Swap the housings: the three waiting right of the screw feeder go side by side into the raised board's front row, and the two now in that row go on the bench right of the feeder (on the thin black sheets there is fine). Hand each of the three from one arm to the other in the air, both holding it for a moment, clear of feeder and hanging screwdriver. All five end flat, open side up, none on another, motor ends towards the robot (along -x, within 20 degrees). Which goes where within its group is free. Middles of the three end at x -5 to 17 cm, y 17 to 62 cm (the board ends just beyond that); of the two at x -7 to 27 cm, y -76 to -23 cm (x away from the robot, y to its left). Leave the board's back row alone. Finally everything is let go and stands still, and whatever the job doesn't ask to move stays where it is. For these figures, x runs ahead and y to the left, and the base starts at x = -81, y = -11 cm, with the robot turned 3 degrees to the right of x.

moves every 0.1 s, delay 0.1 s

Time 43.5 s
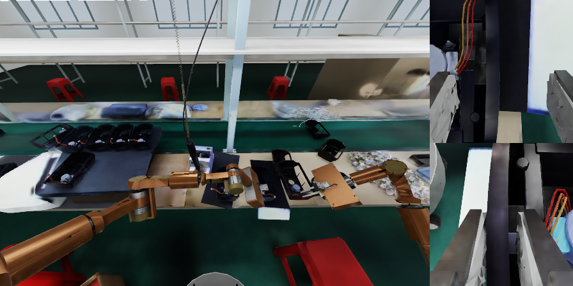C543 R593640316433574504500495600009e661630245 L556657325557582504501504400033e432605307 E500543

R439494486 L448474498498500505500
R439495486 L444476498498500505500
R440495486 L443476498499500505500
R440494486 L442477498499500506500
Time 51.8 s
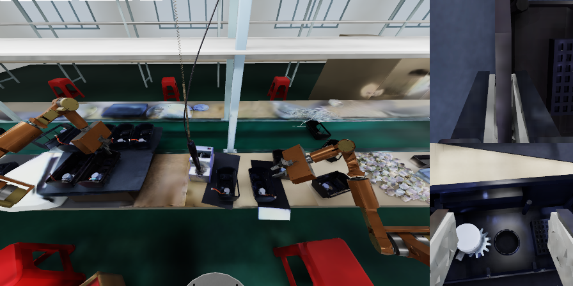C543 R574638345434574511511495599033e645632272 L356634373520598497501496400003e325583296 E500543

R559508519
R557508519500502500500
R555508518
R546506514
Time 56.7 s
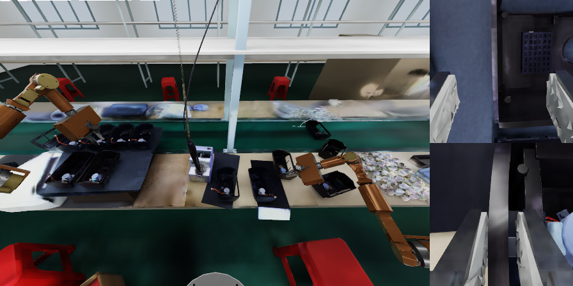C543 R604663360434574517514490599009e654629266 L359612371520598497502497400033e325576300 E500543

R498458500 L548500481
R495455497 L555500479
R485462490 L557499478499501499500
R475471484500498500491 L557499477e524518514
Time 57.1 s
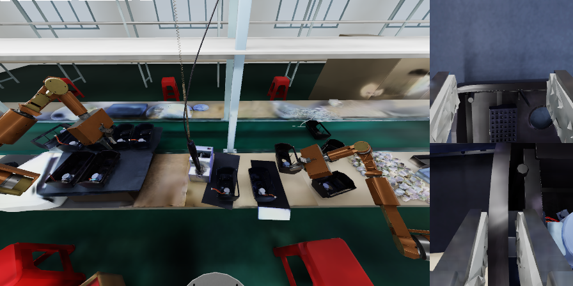C543 R601645359435574518515489598009e655627269 L382611362520598496503495400033e330581303 E500543

R463482476 L558499478e528518516
R454490470500498500491 L559499478499501500500
R450495466500497500491 L558498478
R449496465500497500491 L559498478499502499500
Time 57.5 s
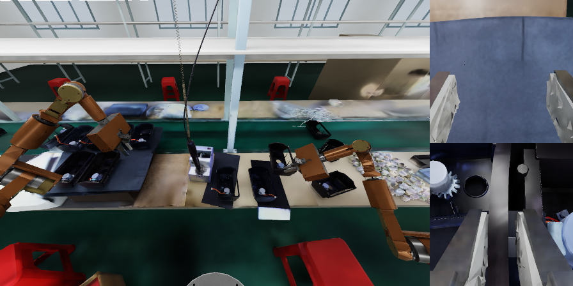C543 R586640348435574515512490599009e651630268 L404611353520598494503494400033e340587308 E500543

R448495465499497500491 L558498477
R448495466499497500491 L558498478
R448495466500497500491 L551498481e540509516
R448495466500497500491 L543498483499501500500e537508513
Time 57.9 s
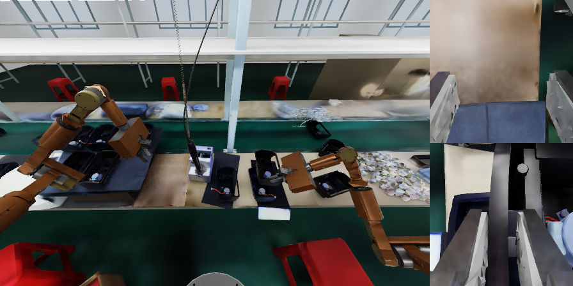C543 R561638331435575512508492599009e639636265 L431611342521598492501492400033e356590316 E500543

R448494466500497500491 L530499488
R448494465500497501491 L519499493
R448495465500497501491 L509500497
R448495466499497500491 L503500499
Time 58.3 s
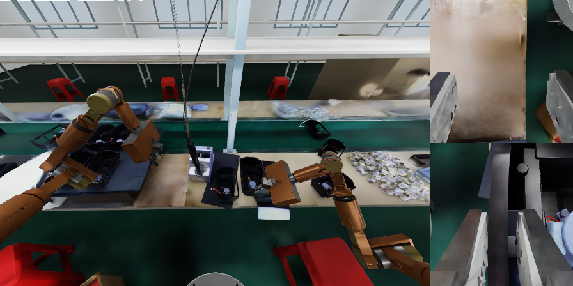C543 R538636316434575508505493600009e625641265 L440610339521597491500491400033e365592319 E500543

R448494466499496500491
R448494466500497500491
R447494469500498500491
R445493473500497501491
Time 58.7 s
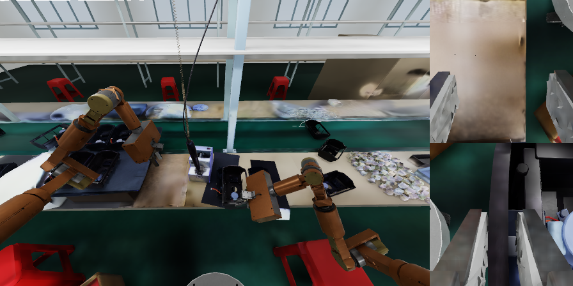C543 R516634302434575505501495600009e607643266 L440610339521597491501491400033e365592319 E500543

R442493481
R440493488
R439493493
R438493496
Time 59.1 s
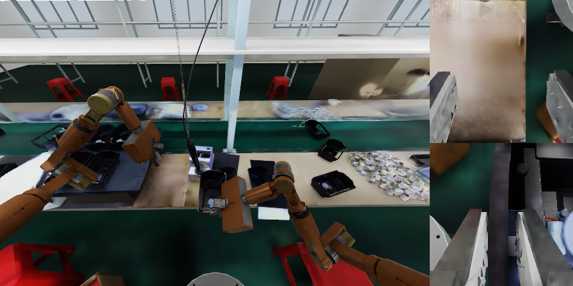C543 R490632296434575504500494600009e587641268 L440610339521597491501491400033e365592319 E500543

R438492497
R438492498e459481517
R438492497e461479517
R438492498
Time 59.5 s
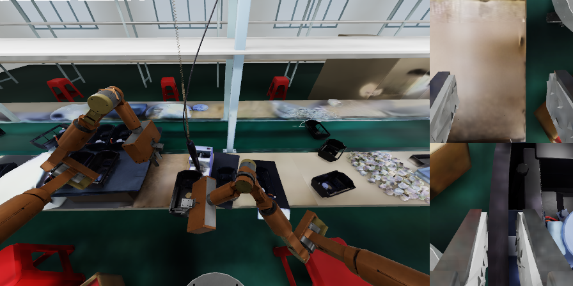C543 R463629295434575504500494600009e569635272 L440610339521597491501491400033e365592319 E500543

R445493498
R453494497
R467496498
R479496499e488489508
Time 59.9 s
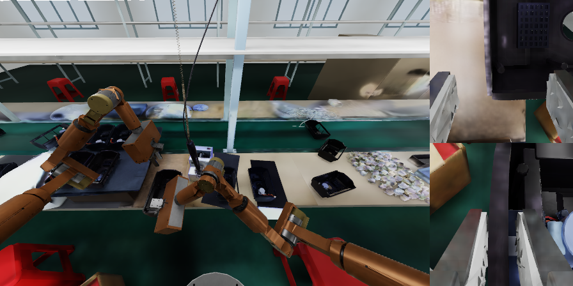C543 R443628294434575504499494600009e556627274 L440610339521597491501491400033e365592319 E500543

R491498499e496494508
R498499500
hold
hold
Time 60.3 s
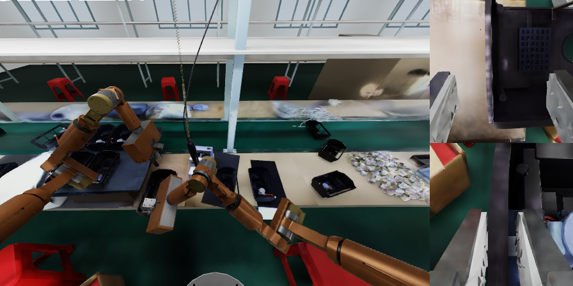C543 R441627294434575504499494600009e553625275 L440610339521597491501491400033e365592319 E500543

L500505500
L500510500
L501519499
L502528499
L501531499501500500500
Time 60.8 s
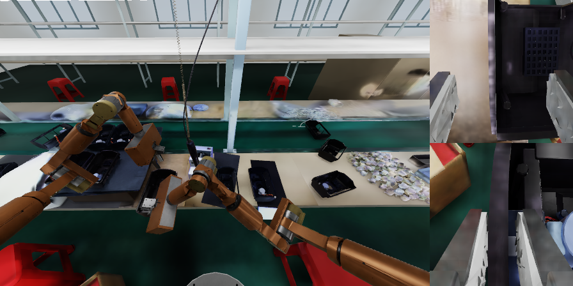C543 R441627294433575504499494600009e553625275 L440616339521598492501492400033e364595317 E500543

L502531498
L502525498
L501519499
L501512500
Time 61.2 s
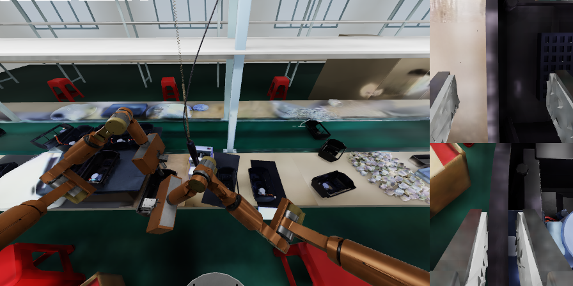C543 R441627294433575504499494600009e553625275 L441627339521598493501493400033e363601312 E500543

L501507499
L500503499500500500466
L500501500500500500466
L500500500500500500487
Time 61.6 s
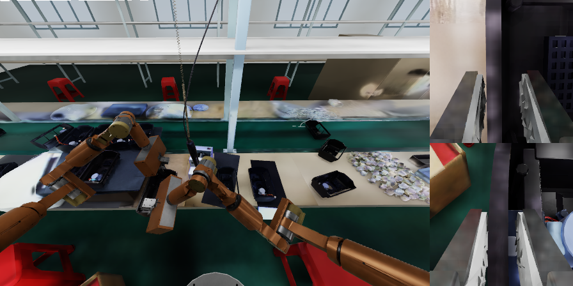C543 R441627294434575504499494600009e553625275 L441630339520598493501493400004e362602311 E500543

hold
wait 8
R500499500500500500525
R500499500500500500525
R500500500500500500512
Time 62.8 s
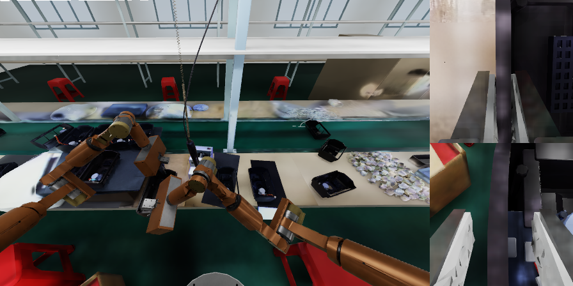C543 R441627294434575504499494600033e553625275 L441630339520598493501493400003e362602311 E500543

hold
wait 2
R503497500
R506493500
R514490500 L494498501
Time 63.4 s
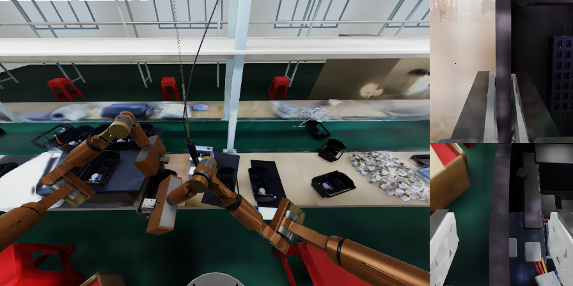C543 R441625294433574504499494600033e554626276 L441630339520598493501493400003e361602311 E500543

R521489500 L488497502
R532491502 L476495504
R540493503 L466493504
R548500506 L454491507
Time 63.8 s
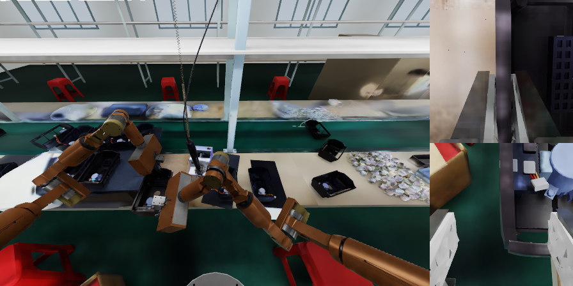C543 R452621294433574504498493600033e559628277 L434628340521598493501493400003e356601309 E500543

R554505506 L446489509499500500497
R558511507 L446490517
R560515508 L450492523
R561517508 L456494533501499501497e485490496
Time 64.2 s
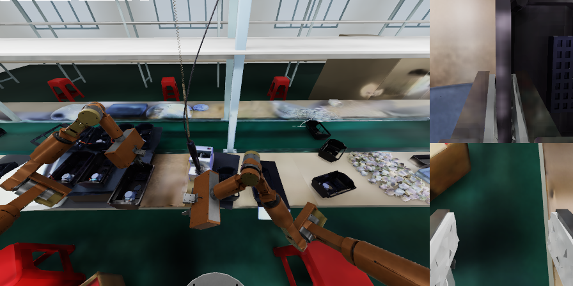C543 R479624297433574504499494600033e579635277 L410624347521597493500492400003e343595305 E500543

R560517508 L461496541e494490502
R560516508 L469500543502499500497
R561516508 L474504545
R561516508 L481510536502499501497
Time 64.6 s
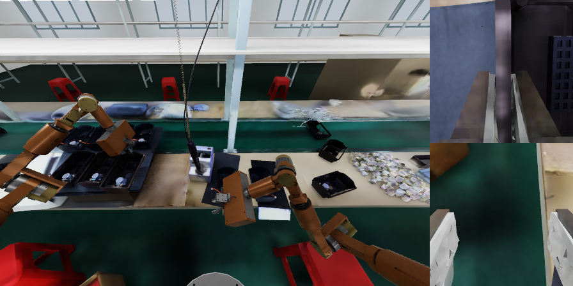C543 R501630300433574504499494600033e599640273 L396625362520598494500494400003e340592305 E500543

R561516507 L486512527
R561516507 L492516515
R561516507 L497518507
R561516508 L499513503
